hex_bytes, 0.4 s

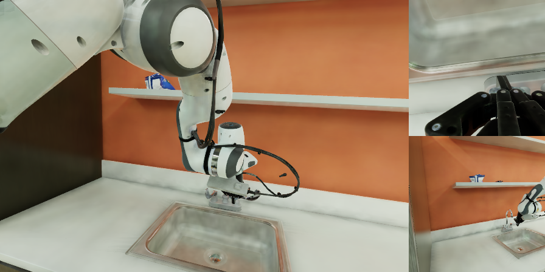R 137 367 758, 16 91 39, -92 -1 39, 0. Camera 454, 1 15 99, 100 -5 0

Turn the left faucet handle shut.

811A868087E38078F1FFE
